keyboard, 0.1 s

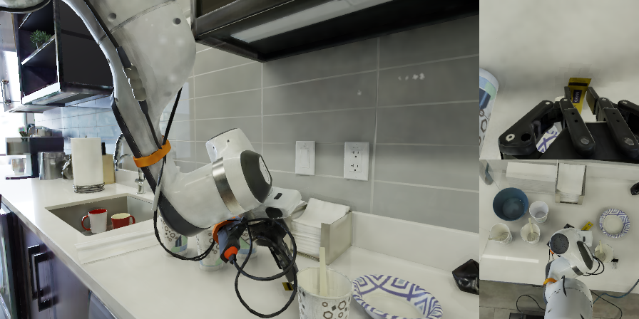R 113 314 540, 42 90 8, -13 -3 99, 28. Camera 345, 0 10 100, 100 1 0

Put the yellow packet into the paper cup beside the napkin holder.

> a7 r14 w10 e1 j3 x28
